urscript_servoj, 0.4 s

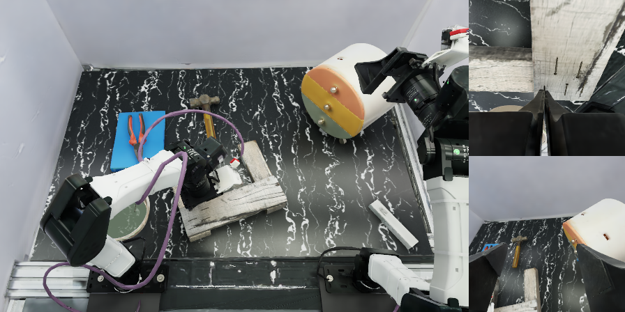R joints -5 59 77 -22 -19 20, 329 -260 441, 97 25 -5, 21 -92 -34, 91. L joints -43 87 58 -55 3 25, 181 142 74, 5 -11 -99, -92 -39 0, 0. Camera -172 33 944, 50 0 -86, 1 -100 0
servoj([-0.0791, 1.0312, 1.3438, -0.3807, -0.3256, 0.3559]) # right
rq_move(2) # right
servoj([-0.7505, 1.5237, 1.0169, -0.9663, 0.0524, 0.4348]) # left
rq_move(254) # left

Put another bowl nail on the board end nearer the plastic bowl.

servoj([-0.7623, 1.5368, 0.9913, -0.9430, 0.0411, 0.4420]) # left
rq_move(255) # left
